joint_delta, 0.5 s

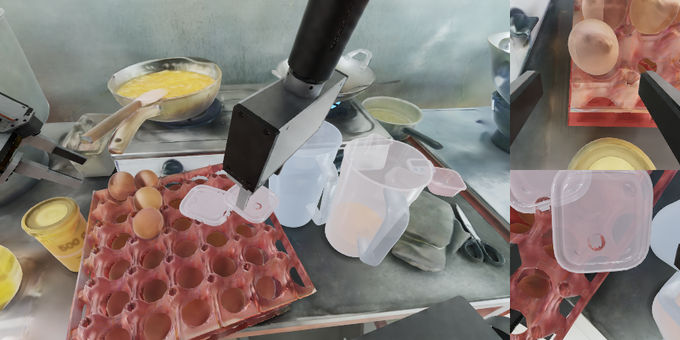R joints -88 -84 -54 117 -5 53 2, 376 -114 209, 21 15 -97, 58 -81 0, 82. L joints 126 -63 38 99 14 49 50, 499 158 202, 4 -65 -76, -100 -6 0, 51. Torso joints 379. Base. Head -18 42. Camera 138 -25 462, 71 -23 -67, -30 -95 1

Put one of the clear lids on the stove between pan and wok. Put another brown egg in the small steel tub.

R482521492533497441494501 L513476497507500463492499 B500500500 E501500
